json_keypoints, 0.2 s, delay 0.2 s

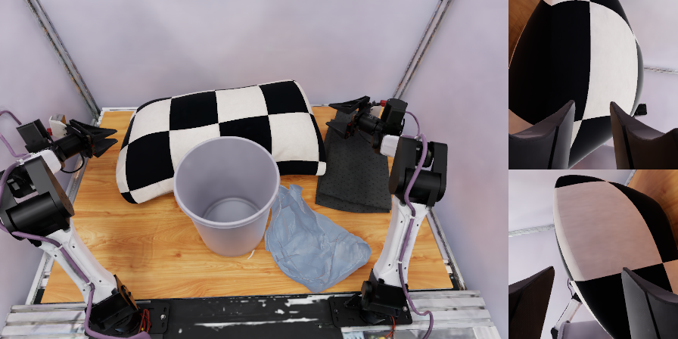R 568 -281 146, 73 66 -15, -18 -3 -98, 65. L 486 408 155, 80 -53 -29, 18 -25 95, 32. Camera -147 0 868, 57 -2 -82, -3 -100 1
{"right": {"points": [480.0, -360.7, 164.4, 575.6, -279.9, 187.6, 560.2, -282.4, 104.2]}, "left": {"points": [390.5, 471.5, 190.2, 491.2, 402.0, 180.0, 481.8, 414.7, 130.8]}}

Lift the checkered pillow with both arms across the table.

{"right": {"points": [496.2, -349.4, 151.6, 589.4, -266.6, 176.3, 570.0, -262.8, 95.1]}, "left": {"points": [382.3, 477.4, 196.5, 484.4, 409.3, 194.2, 475.4, 417.5, 143.4]}}
